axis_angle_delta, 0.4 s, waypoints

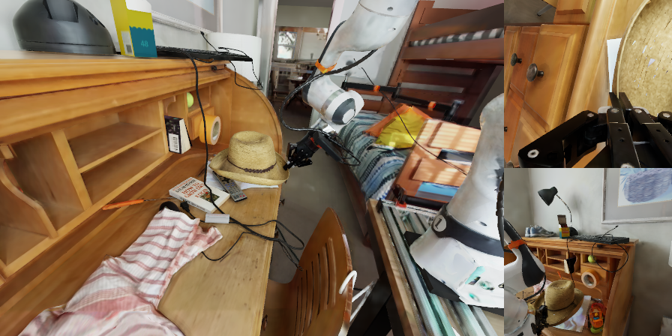R 424 -277 67, 54 26 -80, 73 32 60, 5. Camera 362 442 443, 24 -84 -48, -95 -31 7

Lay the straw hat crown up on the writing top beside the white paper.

position: 0.7 -0.8 -3.9; rotation: -0.07 -0.99 -0.14 2.7; gripper: 0.0
